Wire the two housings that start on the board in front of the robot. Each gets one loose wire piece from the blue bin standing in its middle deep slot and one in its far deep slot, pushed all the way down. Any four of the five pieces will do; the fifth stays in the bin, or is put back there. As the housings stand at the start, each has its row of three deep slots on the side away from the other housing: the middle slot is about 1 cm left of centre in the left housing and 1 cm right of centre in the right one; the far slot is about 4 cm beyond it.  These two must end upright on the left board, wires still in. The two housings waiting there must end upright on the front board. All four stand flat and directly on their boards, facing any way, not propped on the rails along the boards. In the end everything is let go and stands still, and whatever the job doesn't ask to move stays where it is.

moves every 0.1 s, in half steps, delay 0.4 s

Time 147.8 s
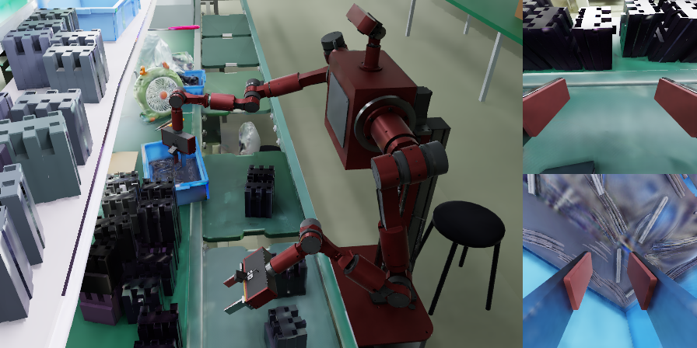C534 R410781676496600494419500558019e490711693 L475759471423563493491501600091e598756475

R492510497
R498506500
hold
hold
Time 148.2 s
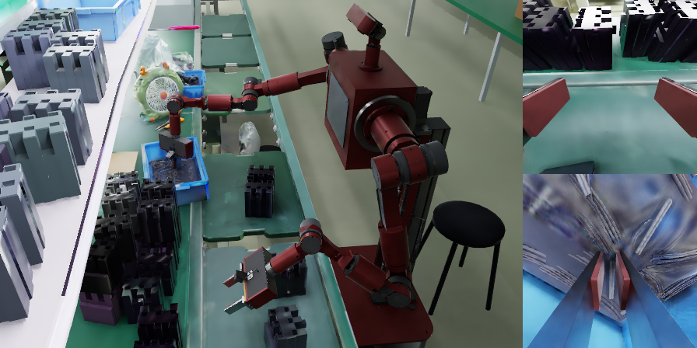C534 R407786676496600494418500558012e488708691 L475759471423563493491501600091e598756475

hold
R500500500500500500488
R500500500500500500488
hold
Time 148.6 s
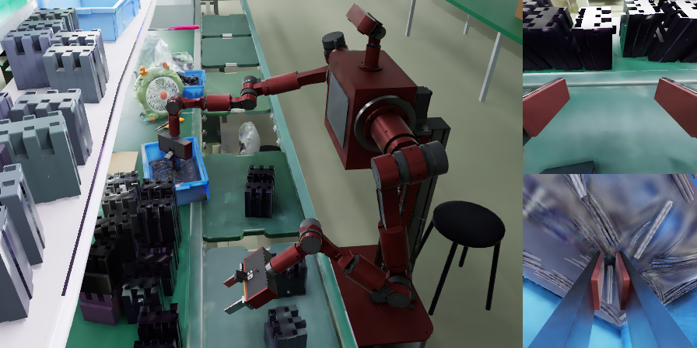C534 R406787675496600494418500558012e487707690 L475759471423563493491501600091e598756475

hold
hold
hold
hold
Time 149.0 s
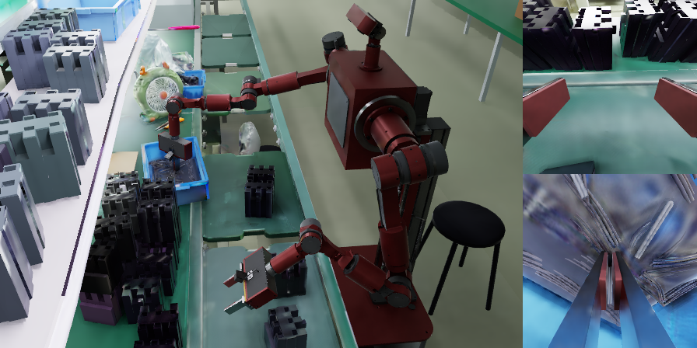C534 R406787675496600494418500558004e487707690 L475759471423563493491501600091e598756475

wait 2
R500488500
R502478500
R510452501498498502496
R518430502494498503496
R532412503487496507496
R540400500485494510496
R557404492474492515496e552558538
R568410483464490520496e563566535
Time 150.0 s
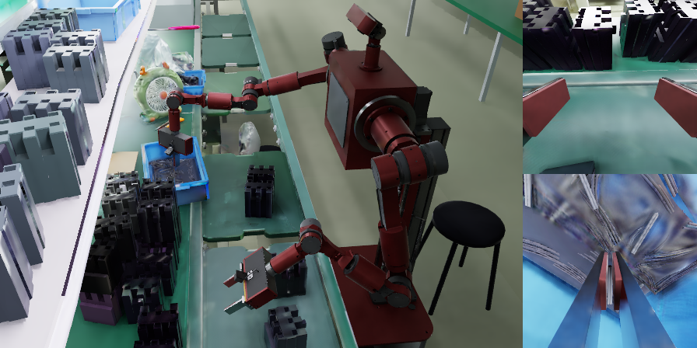C534 R408776675494600492417500556004e490711694 L475759471423563493491501600091e598756475

R587426473451488525496
R596432462443486528496
R607442461439486528496
R607444455439486530496
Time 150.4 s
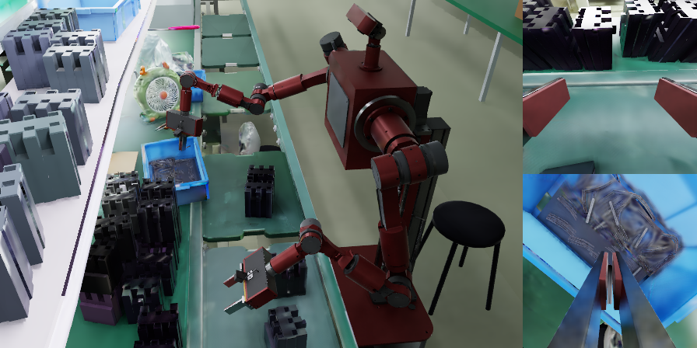C534 R419755672484595472414501551005e501722702 L475759471423563493491501600091e598756475

R607454455439484526496
R614460451439480522496
R614470451444478516496
R618484450446474513496
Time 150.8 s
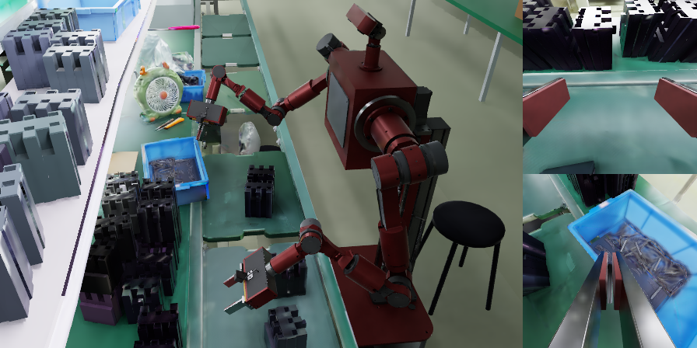C534 R440740664470567432409501541005e522738705 L475759471423563493491501600091e598756475

R618492450449470509496
R618496450451470507496
R597504458461476506496
R578510468469480505496e553510475
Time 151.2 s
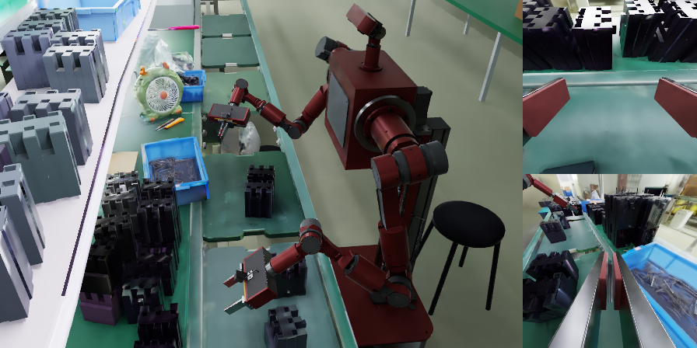C534 R465733654478528407403501523005e543750697 L475759471423563493491501600091e598756475

R552516481480486502496e537506490
R529518491490494501496
R515514495
R506512499
